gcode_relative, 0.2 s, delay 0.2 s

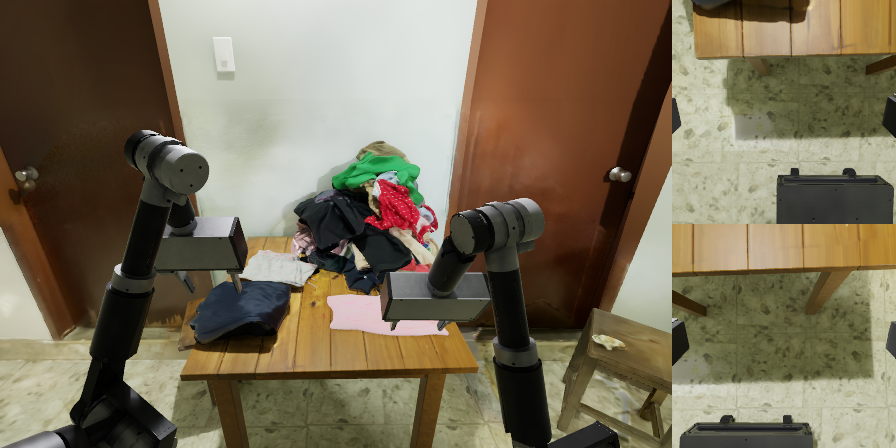R 596 -151 277, 46 0 -89, 0 -100 -1, 82. L 627 229 342, 35 0 -94, 1 -100 1, 82. Base. Head 0 24. Camera 130 0 700, 91 0 -42, 0 -100 0

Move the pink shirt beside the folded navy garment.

M100 (base) 9.5 1.8 -0.1
